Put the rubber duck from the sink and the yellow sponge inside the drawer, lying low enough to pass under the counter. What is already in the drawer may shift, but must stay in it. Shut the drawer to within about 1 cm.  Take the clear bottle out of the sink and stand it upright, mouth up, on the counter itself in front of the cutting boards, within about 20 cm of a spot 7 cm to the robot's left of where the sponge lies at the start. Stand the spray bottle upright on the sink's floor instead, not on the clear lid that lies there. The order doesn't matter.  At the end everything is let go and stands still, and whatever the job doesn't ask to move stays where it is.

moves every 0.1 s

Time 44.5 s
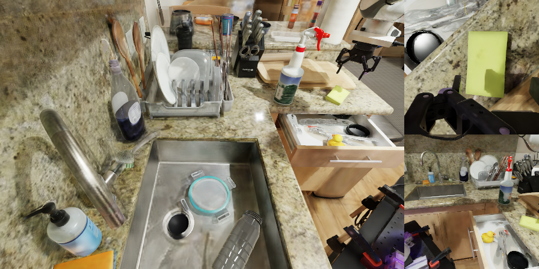C544 R663607448489599487428501569083e658510341

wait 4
R501500502
R501500502
R501500502
R503510501
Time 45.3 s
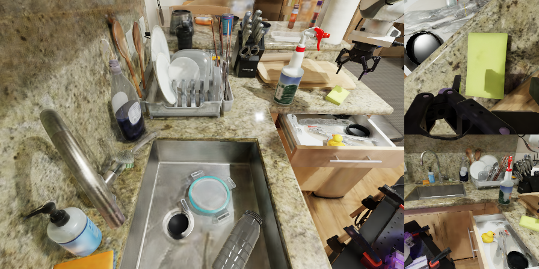C544 R663607448489599487427501569083e658510341

R505519500
R504538497500501500500
R501554496
R498559496
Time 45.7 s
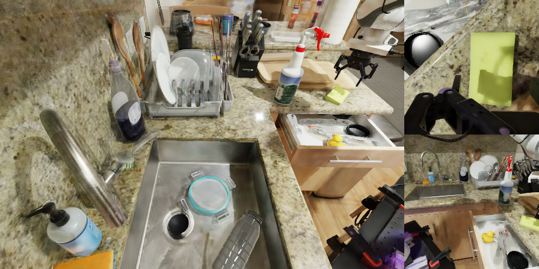C544 R663616446489599487429501570083e658511342

R497557497
R498545500
R498533501
R500519503
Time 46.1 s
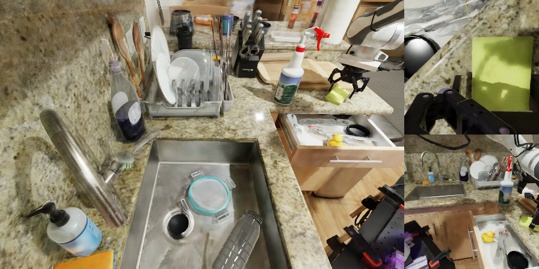C544 R662629444489599487429502571083e657514344

R500511504
R501506505
R501505505
R501505505
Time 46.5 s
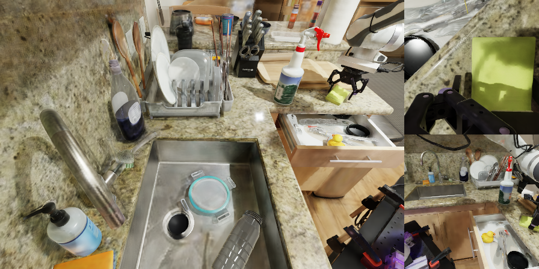C544 R662629444489599487429501571083e657514344

R501505505
R501505504
R502504504
R502503504
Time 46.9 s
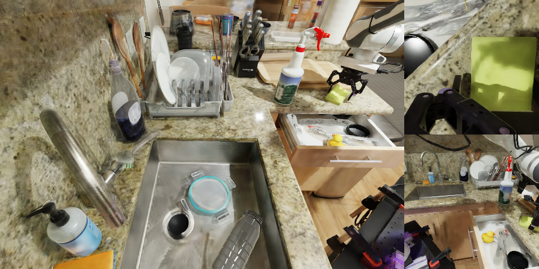C544 R662630445489599487428501570083e657515345

R502501504
R502500503
R502499502
hold
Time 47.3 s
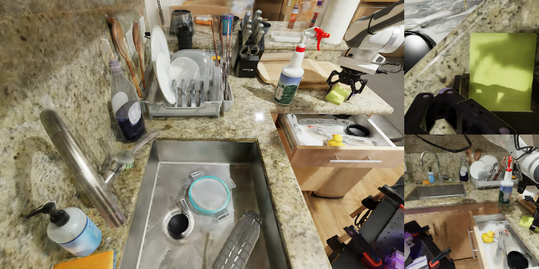C544 R662631446489599488428501569083e657516345

hold
hold
R499500498
R499500498
R499500498
R499499498
R499499498
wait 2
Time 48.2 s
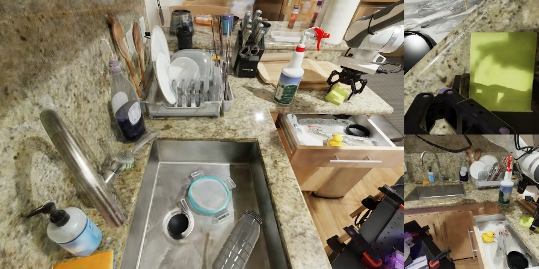C544 R662631446489599487428501569083e657516345

hold
hold
R500499500500500500460
R500499500500500500460
R500499500500500500460
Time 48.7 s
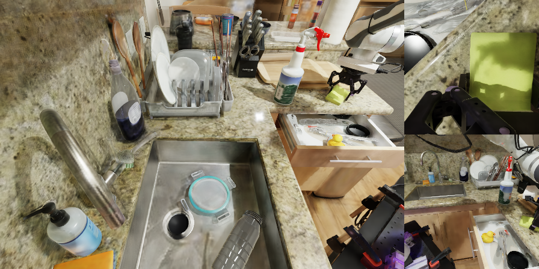C544 R662631446489599487428501569068e657516345

R500499500500500500460
R500499499500500500460
R500499499500500500460
R500491499500500500460
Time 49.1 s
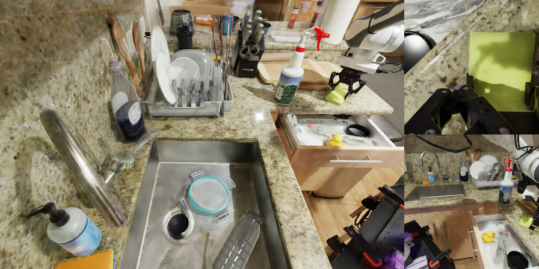C544 R662630446489599487428501569057e657516345

R500482499500500500460
R502474496500501500490
R503467492500502500490
R507471479500506499490
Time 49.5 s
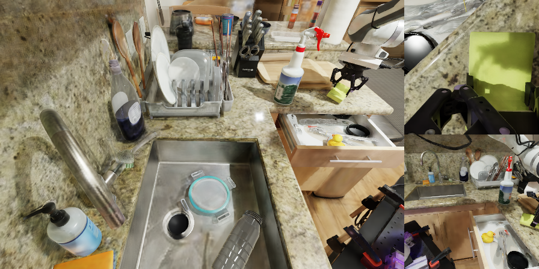C544 R662625446488598487428500570057e658513343

R510478466500509498490
R504485445500516498490
R497488430501522497490
R473489425502526498490
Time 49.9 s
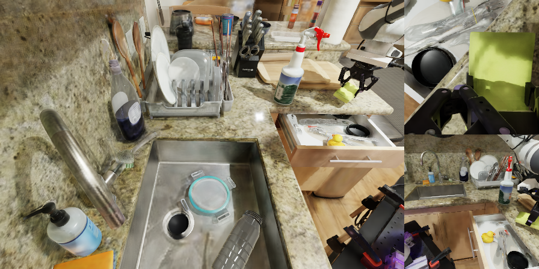C544 R664621435488598488439502579057e657504336

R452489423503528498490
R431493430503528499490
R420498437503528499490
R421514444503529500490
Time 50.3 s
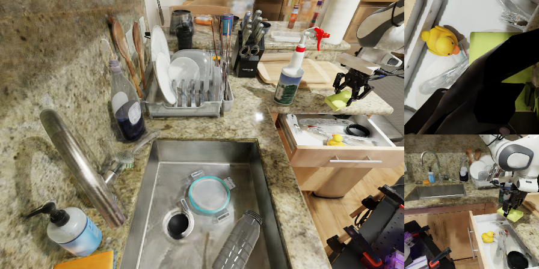C544 R644620418486599492462502592055e653494322

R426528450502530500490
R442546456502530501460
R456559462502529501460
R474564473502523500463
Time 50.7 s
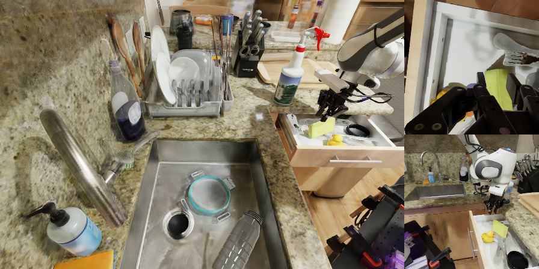C544 R624633405483598496488502599028e648493318

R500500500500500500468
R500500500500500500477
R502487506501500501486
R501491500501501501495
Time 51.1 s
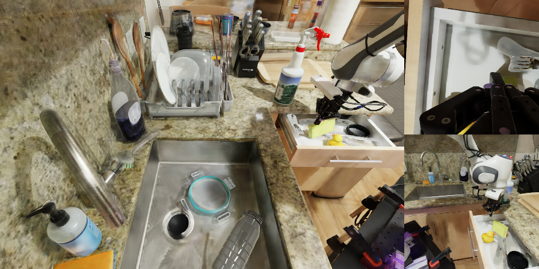C544 R623636405483598496490502599000e646494320

R500495497
R500496496
R500496496
R502496498502500498540
R504497499505499495540
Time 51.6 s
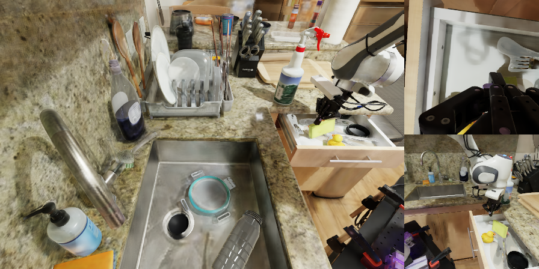C544 R623636405483598497490502599007e645494319

R508499502510497488540
R512501505515495483540
R514502507520493478536
R514502508522492475527
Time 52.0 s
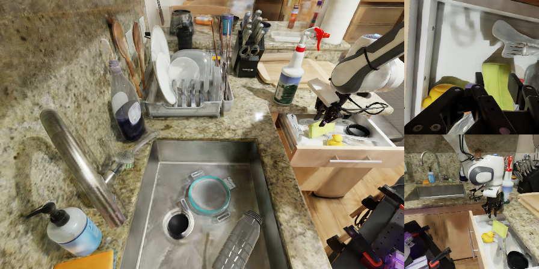C544 R627637407500600509483491598041e642494317

R513502508522492477519
R510503508520493479510
R509512511516494485500
R509519515512496489500
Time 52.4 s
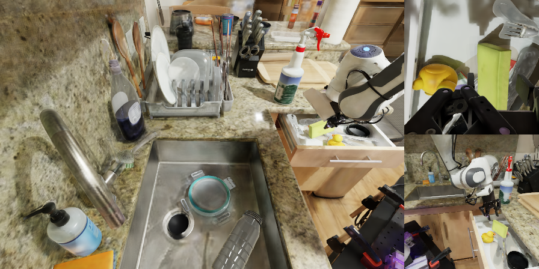C544 R630638407519595526474479594055e633495313

R509526519508497493500
R509529521506498495500
R507526521505498497500
R503523520504498499500
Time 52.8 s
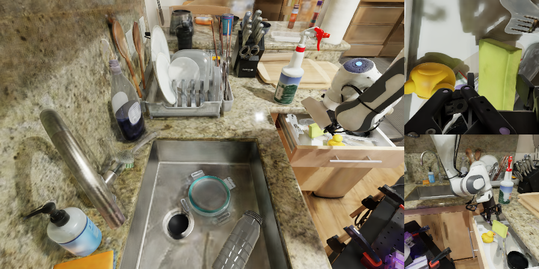C544 R634645410523593529472477593055e626501316

R498515517503498500500
R496509514503498500500
R494504512503499501500
R492502510503499501500
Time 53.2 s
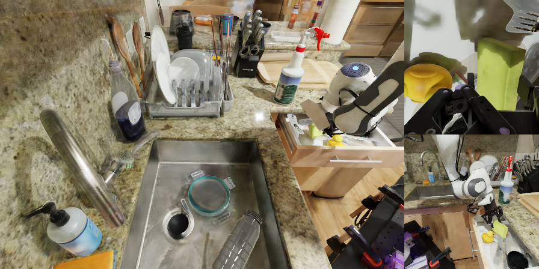C544 R635648411524592530472477593055e624504319

R493502508
R493502508
R495502506
R497502505
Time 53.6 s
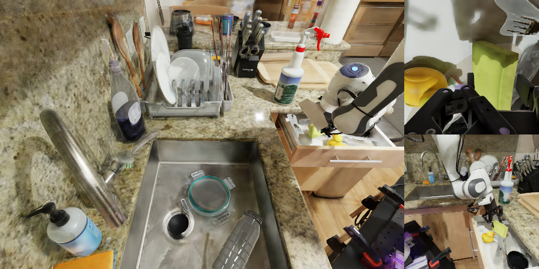C544 R634648413523592532471475593055e623504319

R499502503
hold
hold
hold
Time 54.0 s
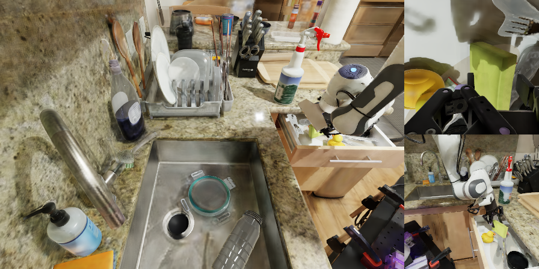C544 R633648414523592532471475592055e623505320

hold
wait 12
R500499499499499500460
R500500499499500500460
R500500500499500500460
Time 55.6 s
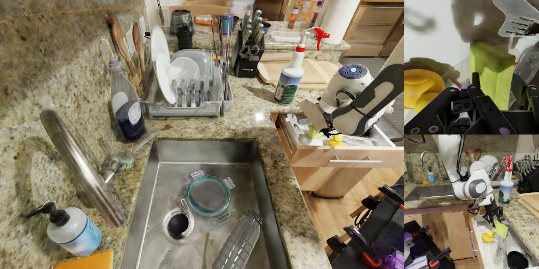C544 R633649414523592532471475592040e623505320

R501500500500500500460
R501500500500500500465
R500501500500500500474
R501501500500500500477
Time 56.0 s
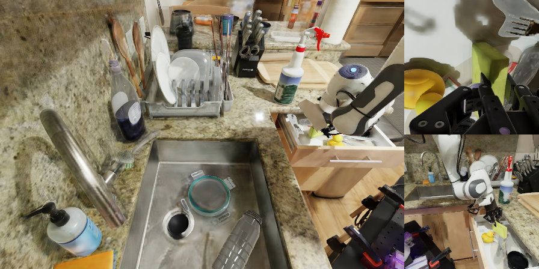C544 R633649414523592532471475592023e623505320

R501501500500500500478
R498492499499499500478
R496483497
R495480494496495498490
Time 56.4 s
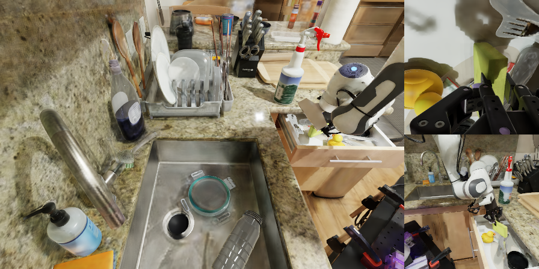C544 R633647414522592532471475592022e624504319

R496479491494492495490
R497482487489486492490
R498486485486481489490
R498488484482476487490
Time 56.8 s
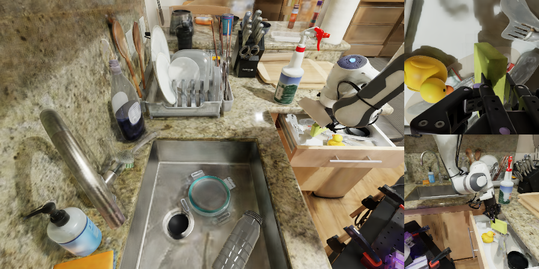C544 R631643411525593527457486589021e628500316

R496489484480472485490
R496491484478470485490
R497492485478470484490
R498498485478470484490
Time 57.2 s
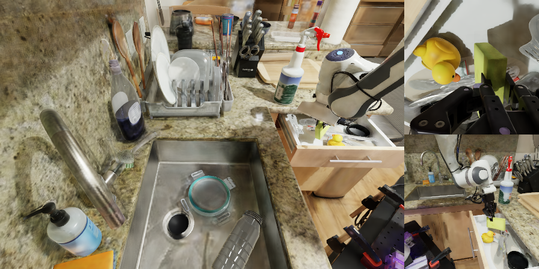C544 R630640406533593515433511574021e630498316

R499503484478469484490
R500511484477469484490
R501517484477469483490
R503523485477470483490
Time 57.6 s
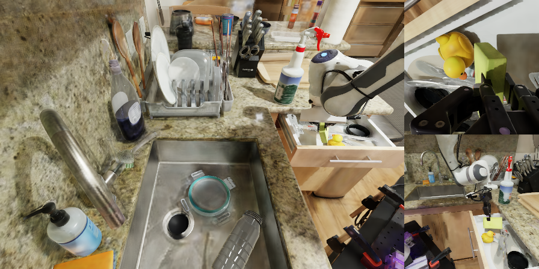C544 R629641400543590507418535545021e630499316

R503528486478470482490
R503529488480472484490
R503528490481475485490
R503525494485481488490
